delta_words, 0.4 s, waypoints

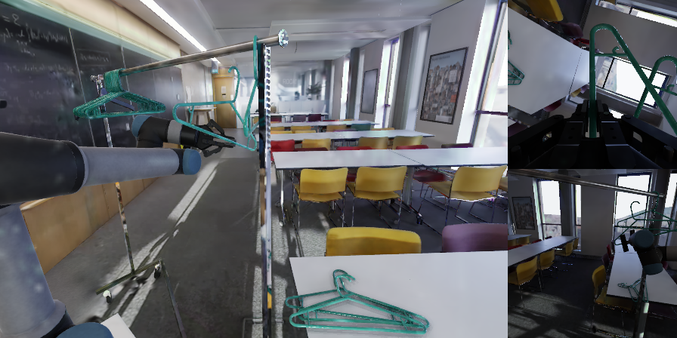R -84 146 815, 97 22 6, 19 -93 32, 9. Camera 723, -1 28 96, 100 3 0

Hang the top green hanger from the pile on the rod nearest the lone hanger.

R right 3 up 4 away 31 tipaway 2 ccw 1 tipright 1 close 9
